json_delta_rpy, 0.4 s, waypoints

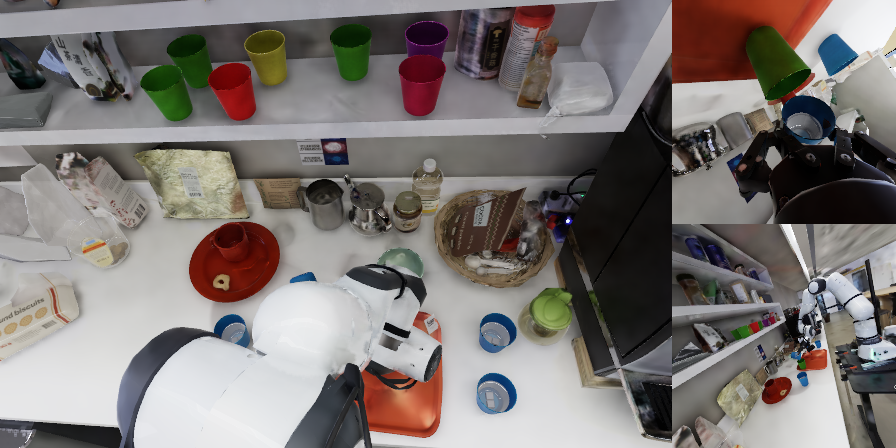R 541 -13 151, 53 77 -36, -58 64 51, 68. Camera 138 -199 1029, 56 12 -82, 7 -99 -11

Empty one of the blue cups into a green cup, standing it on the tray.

{"arm": {"position": {"x": 22.5, "y": -11.0, "z": -8.7}, "rotation": {"roll": 15.8, "pitch": 33.4, "yaw": -11.1}, "grip": 0.32}}
